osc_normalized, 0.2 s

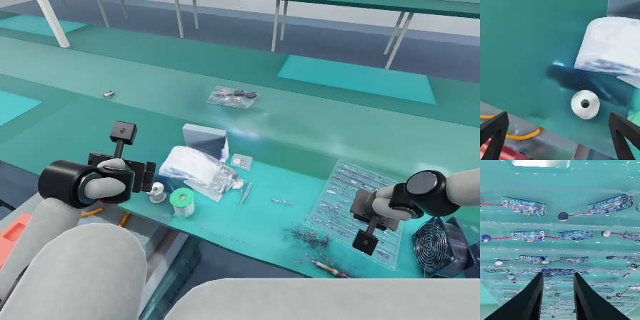R 399 -279 35, 27 -18 -95, 53 85 -1, 27. L 454 330 166, 73 14 -66, -2 -97 -23, 89. Base. Camera 64 63 599, 70 0 -71, 0 -100 0

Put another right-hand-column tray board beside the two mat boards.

[0.057, 0.137, 0.040, 0.008, 0.005, 0.054, 0.48, 0.000, 0.000, 0.000, 0.000, 0.000, 0.000, -0.98, 0.000, 0.000, 0.000]
